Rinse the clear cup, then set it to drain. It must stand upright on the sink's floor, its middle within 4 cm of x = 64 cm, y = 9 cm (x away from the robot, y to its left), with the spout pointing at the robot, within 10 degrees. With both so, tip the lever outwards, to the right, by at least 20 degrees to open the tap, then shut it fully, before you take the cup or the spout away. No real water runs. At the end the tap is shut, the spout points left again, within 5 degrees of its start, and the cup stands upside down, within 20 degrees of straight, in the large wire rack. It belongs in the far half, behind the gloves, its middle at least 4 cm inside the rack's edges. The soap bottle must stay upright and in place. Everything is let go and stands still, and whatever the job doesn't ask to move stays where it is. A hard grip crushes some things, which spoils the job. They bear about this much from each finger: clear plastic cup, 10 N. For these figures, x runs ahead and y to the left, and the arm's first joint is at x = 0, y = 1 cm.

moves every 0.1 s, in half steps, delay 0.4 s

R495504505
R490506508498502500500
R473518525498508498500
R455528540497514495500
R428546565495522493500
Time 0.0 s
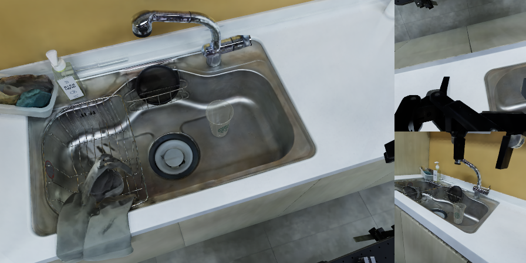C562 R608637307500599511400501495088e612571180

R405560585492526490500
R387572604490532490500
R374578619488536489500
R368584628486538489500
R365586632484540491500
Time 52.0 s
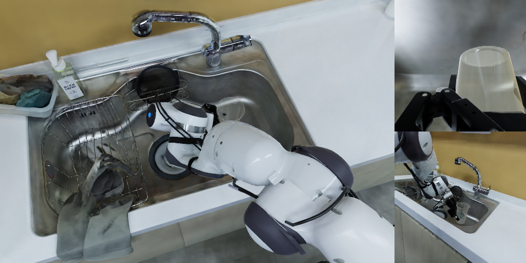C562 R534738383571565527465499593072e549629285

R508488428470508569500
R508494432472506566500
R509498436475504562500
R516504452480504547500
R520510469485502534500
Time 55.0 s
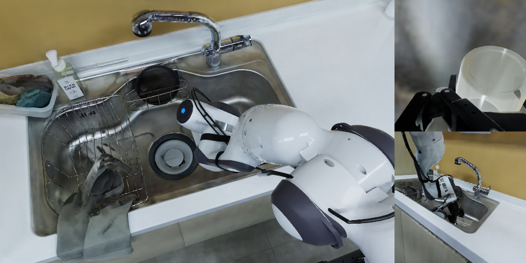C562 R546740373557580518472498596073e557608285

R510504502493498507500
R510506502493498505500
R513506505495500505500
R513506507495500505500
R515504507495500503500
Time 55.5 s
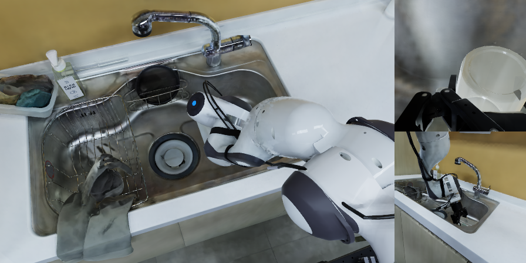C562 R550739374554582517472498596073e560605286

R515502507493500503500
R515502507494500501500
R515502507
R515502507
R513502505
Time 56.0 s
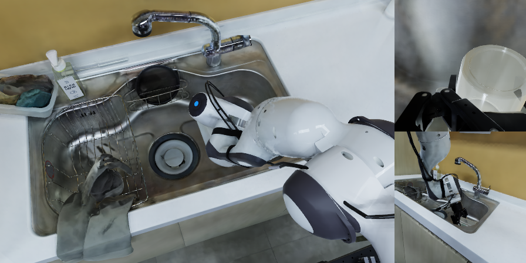C562 R550739374553583518471498596073e561605286

R513502505
R511502504
R511504504
R509504504
R509504504
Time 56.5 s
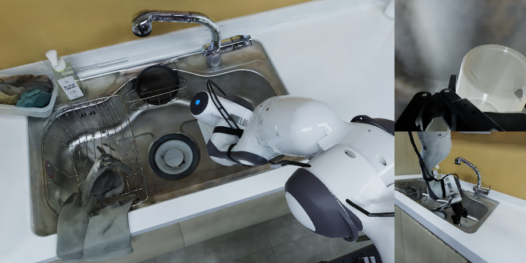C562 R551739375552584517470499595073e562604287

R507504504
R507504504
R507504504
R505504503
R505504503
R505504503
R505504503
R505504503
R505504503
R505504503
R504504503
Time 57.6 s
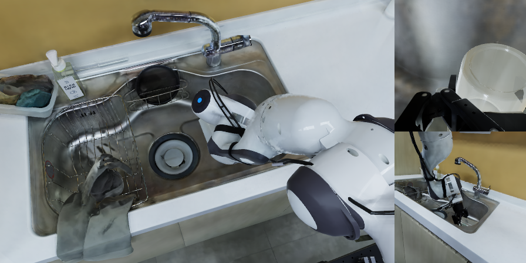C562 R552739375552584516471500596073e562604287

R504504503
R504504503
R502502502
R500500502
R488494498500502500500
R479488494500502502500
R460476488499502506500
R440464482496500511500
R413444474493500523500
R392424468491500535500
R375402463486500550500
R368388457483498562500
R361378452483498574500
R357372449482500580500
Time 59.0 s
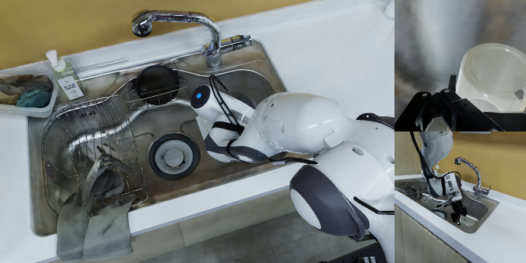C562 R546737373547587513472501596073e564602287

R351370448484502580500
R347372449486504579500
R339374449487508575500
R335378450487512573500
R327382455490516569500
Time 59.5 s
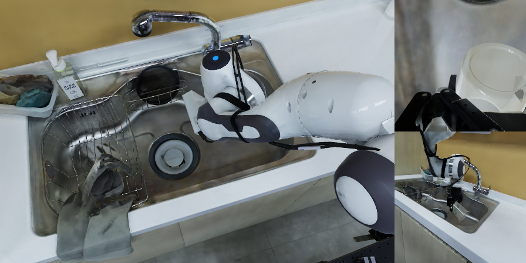C562 R523718369507600500474502596073e575590285

R327386459491518565500
R322398464492522560500
R319410468493524556500
R309428474494526550500e461526511
R302442480495528546500e443542517
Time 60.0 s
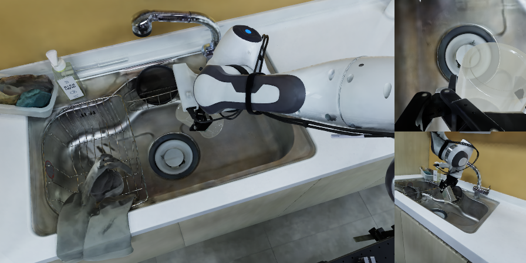C562 R493695363458590491480500598073e585584283

R294456489498530542500
R287464494498532538500
R288482500498532532500
R291500505496532528500
R306524512494532521500
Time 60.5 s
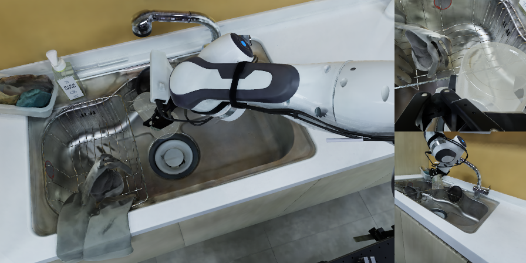C562 R462678358429571497494498600073e583586284

R319546517495532515500
R347570520496528509500
R368582518497524505500
R397592514499518506500
R420598512501514504500
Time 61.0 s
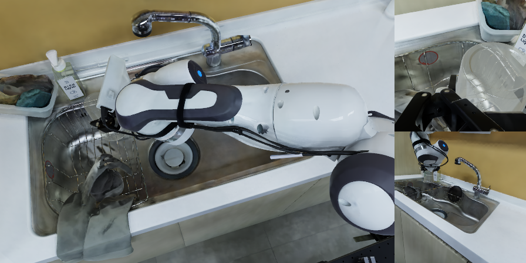C562 R429676357419558510511498599073e566600286

R441596509501510504500
R454592507501508504500
R461574500501506504500
R462560494501506504500
R464538489501504504500
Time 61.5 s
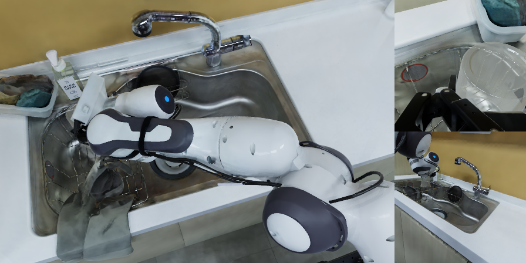C562 R413693360419557517520500598073e550620283

R464524485
R467510483
R467504481
R469500480
R470498478
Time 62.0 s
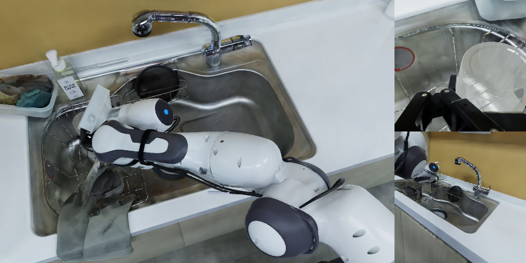C562 R412707362420557518523501597073e546634283

R470498476
R471498474
R471500472
R475500474
R483500484
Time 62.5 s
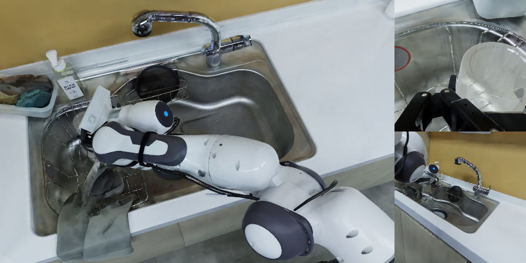C562 R411708363419556519524500597073e545638282

R493500496
R503500507
R506500509
R507500507
R505500503
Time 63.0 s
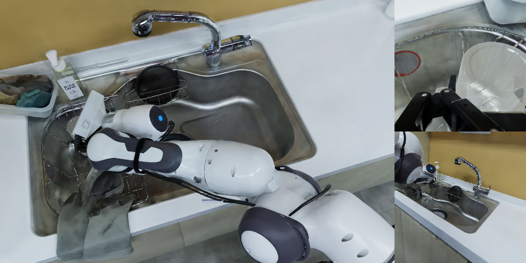C562 R407708359419555518522500598073e543639280

R504502501
R504502501
R504502499
hold
hold
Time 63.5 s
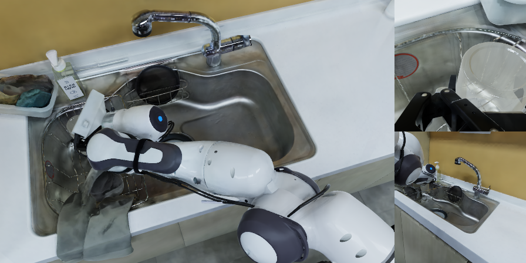C562 R407708360419555519523500597073e543640280

hold
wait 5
R500496500
R500496500
hold
R500500498
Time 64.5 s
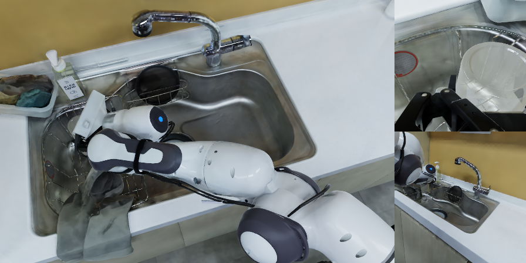C562 R407708360419555520524500597073e543640280

R500506498
R500512498
R500514500500500500515
R498514500500500500515
R498512502500500500513
R498512502502500500505
R500510502
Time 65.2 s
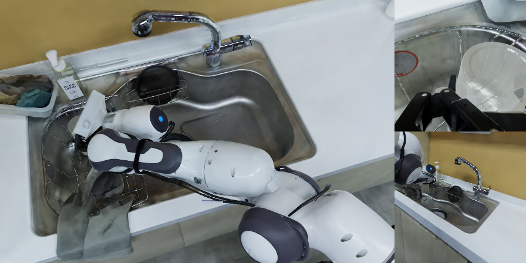C562 R408709360419555519523500597074e543639280

R500508500
R506502499
R513496498
R524482495
R531466490
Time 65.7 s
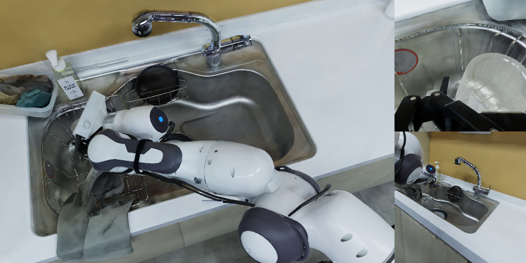C562 R408709360419556519523500597088e543639280

R542448484
R551434480
R565424472496496497500
R577418464495496495500
R592412457496498489500
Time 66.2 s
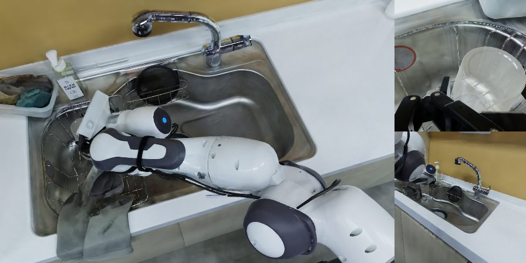C562 R411708360419555521525499597088e546634283

R604408452495498487500
R611406447495498483500
R615402444493498482500
R613404443493498482500
R609408444491498484500
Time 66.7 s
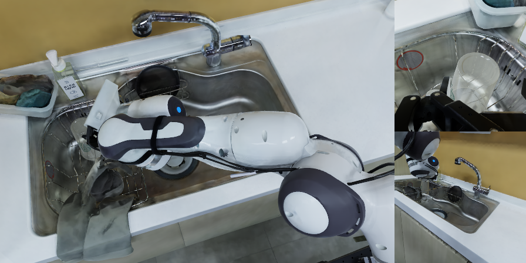C562 R422694358420557520524500597088e557615287

R585426454493500486500
R559442461492500490500
R529462469493498494500
R503476474494498501500
R487482481493498503500
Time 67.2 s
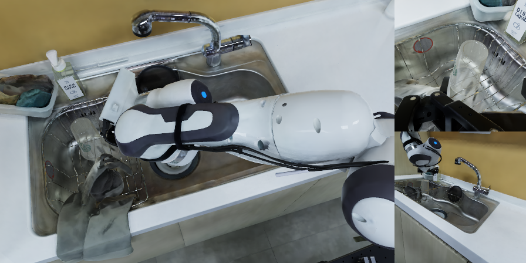C562 R441678353426564520524498597088e569590281

R480484488495498505500
R475480491495498505500
R473476493497498505500
R473476494497496505500
R474480497497498505500
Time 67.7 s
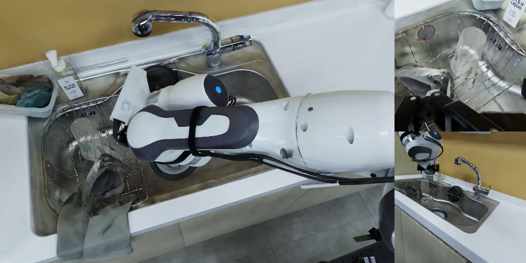C562 R450674349430569519525498597088e574581275

R480486500
R487496502
R493502503
R497506504
R499508504
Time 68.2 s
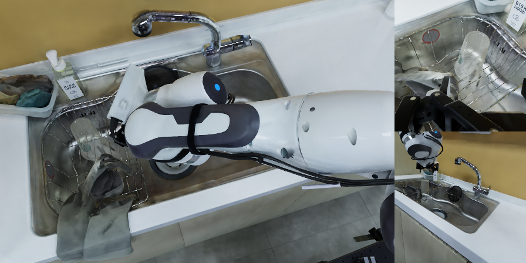C562 R448672348429568517524500597088e573580274

R499508504
R499508504
R499506506
R499502504
hold
hold
